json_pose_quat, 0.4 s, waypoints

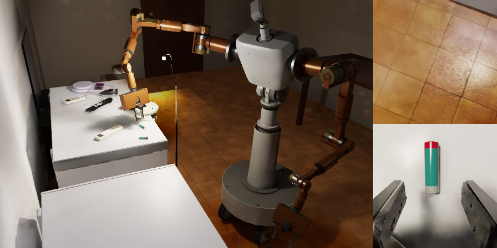R 675 -422 60, 0 26 -97, 100 -3 -1, 35. L 527 457 -315, 49 -1 -87, 0 -100 1, 84. Base. Head -53 46. Camera 1600 944 850, -61 -65 -45, -73 69 0
{"right": {"position": [0.675, -0.422, 0.060], "rotation": [0.093, -0.711, -0.691, -0.092], "gripper": 0.035}, "left": {"position": [0.527, 0.457, -0.315], "rotation": [0.004, 0.968, 0.000, 0.252], "gripper": 0.084}, "base": [0.000, 0.000, 0.000], "head": [-0.929, 0.798]}

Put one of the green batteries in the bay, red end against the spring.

{"right": {"position": [0.671, -0.423, 0.017], "rotation": [0.090, -0.709, -0.693, -0.092], "gripper": 0.034}, "left": {"position": [0.527, 0.458, -0.315], "rotation": [0.004, 0.967, 0.000, 0.253]}, "base": [0.000, 0.000, 0.001], "head": [-0.926, 0.798]}
